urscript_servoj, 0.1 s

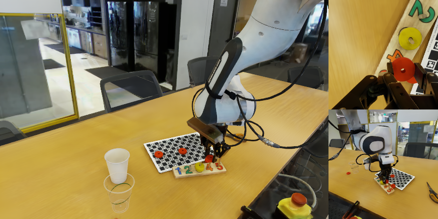R joints -10 16 -14 -145 13 163 66, 419 -199 69, 3 0 -100, 98 -19 3, 37. Camera 105 450 593, 60 -68 -42, -74 -68 4
servoj([-0.1680, 0.2831, -0.2388, -2.5353, 0.2231, 2.8531, 1.1599])
rq_move(148)

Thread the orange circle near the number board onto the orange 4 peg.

servoj([-0.1696, 0.2597, -0.2412, -2.5456, 0.2210, 2.8489, 1.1585])
rq_move(255)
